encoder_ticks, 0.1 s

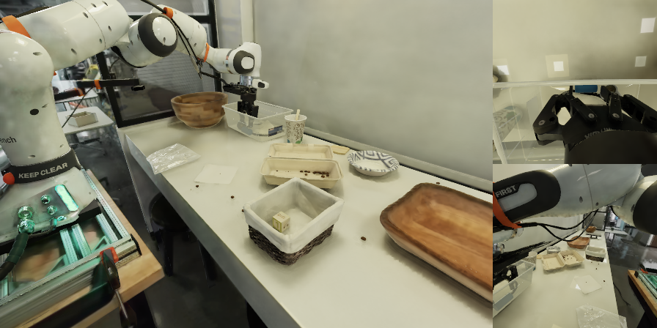R joints 16 71 -15 -43 17 106 14, 744 144 50, -15 2 -99, 16 99 0, 70. Camera 19 -688 405, 58 68 -46, 74 -67 -5
2235,2860,1879,1554,2239,3251,2204,70

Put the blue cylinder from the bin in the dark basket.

2232,2885,1880,1576,2240,3273,2207,70
